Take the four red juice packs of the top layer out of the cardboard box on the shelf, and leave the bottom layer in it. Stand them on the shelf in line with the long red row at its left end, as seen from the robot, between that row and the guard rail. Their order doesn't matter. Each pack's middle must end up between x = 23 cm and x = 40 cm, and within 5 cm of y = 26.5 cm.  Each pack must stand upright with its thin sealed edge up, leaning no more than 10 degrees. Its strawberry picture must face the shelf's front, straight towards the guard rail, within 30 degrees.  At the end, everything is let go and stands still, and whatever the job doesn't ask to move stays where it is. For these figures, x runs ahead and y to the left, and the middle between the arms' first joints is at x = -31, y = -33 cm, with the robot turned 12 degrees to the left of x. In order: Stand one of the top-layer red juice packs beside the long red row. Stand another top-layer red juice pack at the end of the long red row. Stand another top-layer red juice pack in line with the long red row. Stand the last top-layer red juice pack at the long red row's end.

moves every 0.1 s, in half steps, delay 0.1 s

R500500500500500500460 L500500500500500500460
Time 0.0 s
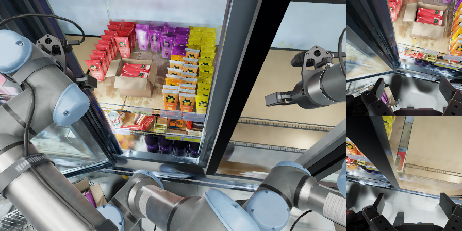C555 R580629349499588547600498506088 L422629365496588548600500509087

R500500500500500500460 L500498500500500500460
R500500500500500500461 L500498500500500500460
R500500500500500500477 L500500500500500500469
R500500500500500500491 L500500500500500500484
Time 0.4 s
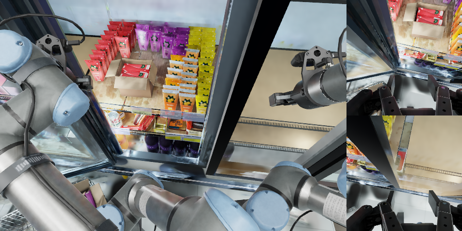C555 R580629349499588547600498506048 L422629365496588548600500509046

L500498500500500500493
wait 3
L499504504498500500500
L496516515490498499500
L494534531480494499500
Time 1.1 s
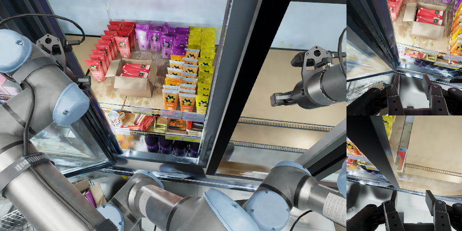C555 R580629349499588547600498506048 L421630366496588547600500509040

L495554553472490500500
L502570572466488504500
L514582593463488513500
L531590609464488521500
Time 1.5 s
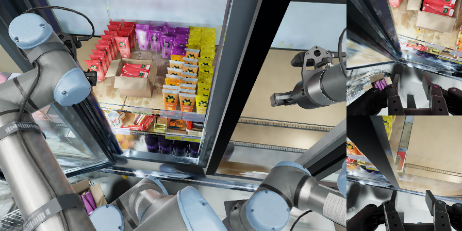C555 R580629349499588547600498506048 L421642378491596528599505516040

L552596620471488528500
L570596620478488533500
L585592612486490534500
L587580595492494533500
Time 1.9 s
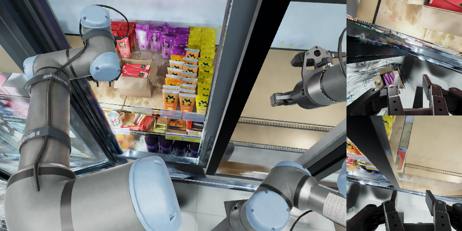C555 R580629349499588547600498506048 L431657396474596513595523520040

L578564574497498527500
L554540545500500518500
L525518521501500508500
L507502505
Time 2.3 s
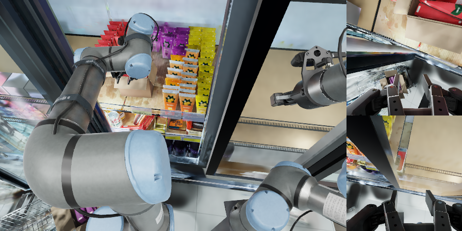C555 R580629349499588547600498506048 L444667409459591510590538521040

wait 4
L500502502500498500500
L504504512504492497500
L509508525505482493500
L515512540509474489500
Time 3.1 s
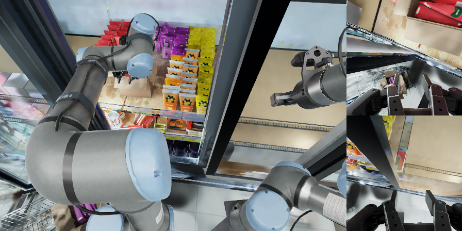C555 R580629349499588547600498506048 L444668410460591510590537524040

L519516552510466487500
L522520562514462484500
L525524569514454482500
L528528575514450482500
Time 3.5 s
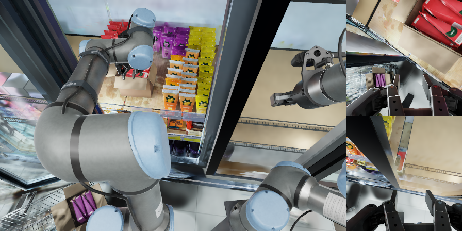C555 R580629349499588547600498506048 L448671421467594509584525548040

L528532577514446482500
L530536577514446482500
L532538574512446480500
L532538572510446481500
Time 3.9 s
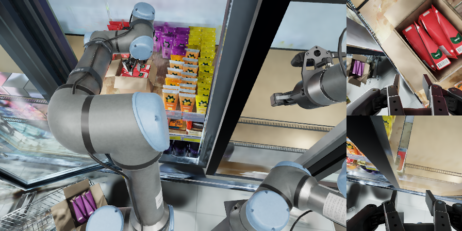C555 R580629349499588547600498506048 L454677435475597507565512576040

L529538569508450483500
L524536561506452485500
L521534554504458487500
L520530542502464488500
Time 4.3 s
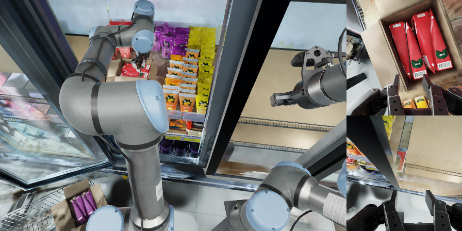C555 R580629349499588547600498506048 L458683445482598505543504590040

L514524532503474492500
L509514519501484494500
L501506508502494498500
hold
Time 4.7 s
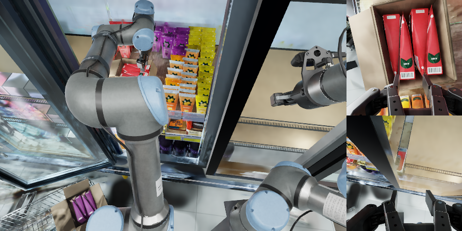C555 R580629349499588547600498506048 L461686451487599504528500596040

hold
hold
hold
L500520498
L501560496500496500500
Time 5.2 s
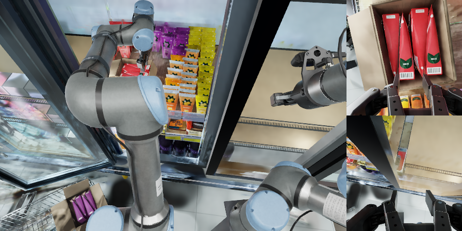C555 R580629349499588547600498506048 L460687451487599504528500596040

L501576492
L501556494
L502520498
L500506500
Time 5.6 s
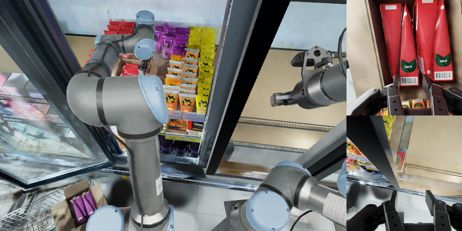C555 R580629349499588547600498506048 L461696450487599504527500596040

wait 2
L502504500
L502506500
L502508500
L500508500
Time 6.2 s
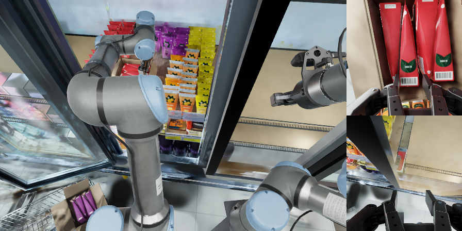C555 R580629349499588547600498506048 L461697450487599504527500596040

L500508500
L500506500
L500508500498502500500
L500508500
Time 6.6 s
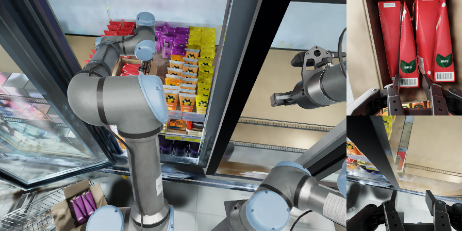C555 R580629349499588547600498506048 L461698450487599504527500596040

L500508500
L500500500
hold
hold
